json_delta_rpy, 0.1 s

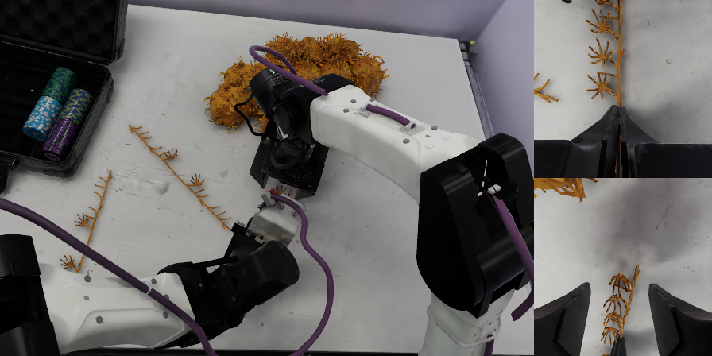R 354 -132 41, 23 -12 -97, -35 -94 3, 55. L 245 -90 26, 73 -40 -56, -48 -87 -1, 3. Camera 3 1 717, 47 -14 -87, -5 -99 13

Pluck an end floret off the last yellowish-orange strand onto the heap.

{"right": {"position": {"x": -0.3, "y": 0.0, "z": -2.0}, "rotation": {"roll": 0.1, "pitch": -0.1, "yaw": 0.0}}, "left": {"grip": 0.00}}
